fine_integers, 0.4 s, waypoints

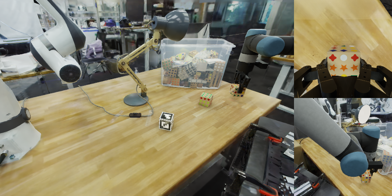R 370 -408 74, 0 1 -100, -43 90 1, 53. Camera 368 486 431, 51 -71 -49, -82 -57 -2
37013,-40829,7358,-6911,30600,118,5327

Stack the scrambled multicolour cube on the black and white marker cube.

37175,-41115,11791,-6908,30582,10,1317
